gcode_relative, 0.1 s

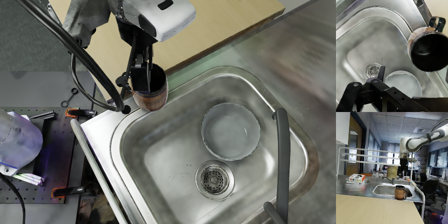R 406 65 181, 0 -9 -100, 3 100 -9, 87. Camera 452 -216 627, 0 40 -92, 100 1 0

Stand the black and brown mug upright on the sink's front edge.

G91 G1 X0.6 Y0.1 Z0.0 A0.0 B0.0 C0.0 S87.8
